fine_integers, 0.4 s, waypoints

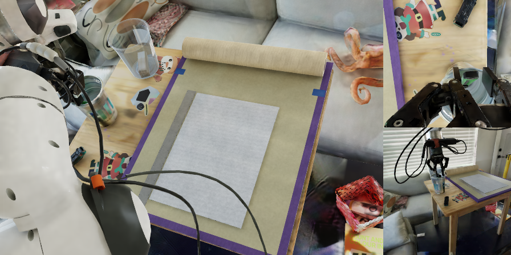R 598 307 140, -15 3 -99, 28 96 -2, 34. Camera 151 -179 724, 51 26 -82, 13 -97 -22
59806,30683,14027,-4303,-29549,-46,3422

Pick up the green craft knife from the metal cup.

60027,30626,13645,-4060,-29787,-219,3421
